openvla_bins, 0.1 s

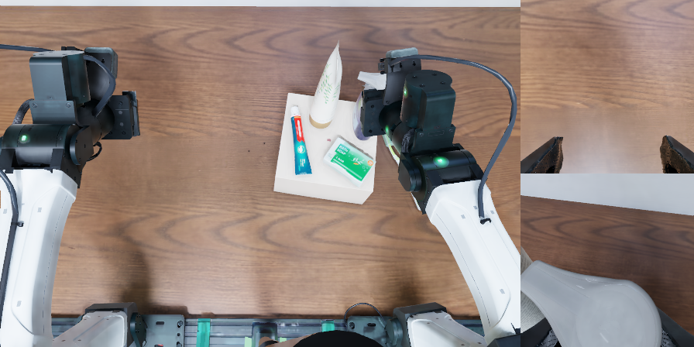R 202 -143 752, -12 -60 79, 99 -14 5, 43. L -237 -111 717, 1 -35 94, 100 1 -1, 60. Camera 895, 0 -33 -94

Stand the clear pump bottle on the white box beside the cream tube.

128 128 127 128 127 128 0 128 128 128 128 128 128 162
